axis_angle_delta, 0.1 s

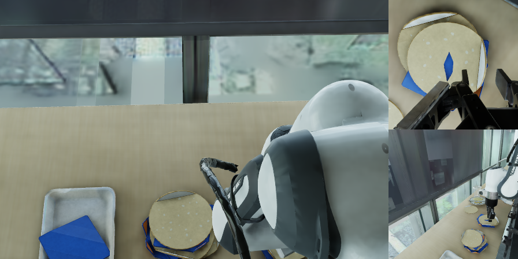R 476 38 68, 0 0 -100, -49 87 0, 40. Camera -10 190 1211, 53 0 -85, -1 -100 0

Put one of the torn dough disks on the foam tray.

position: 0.1 0.4 -1.9; rotation: 0.03 -0.03 -1.00 1.9; gripper: 4.0
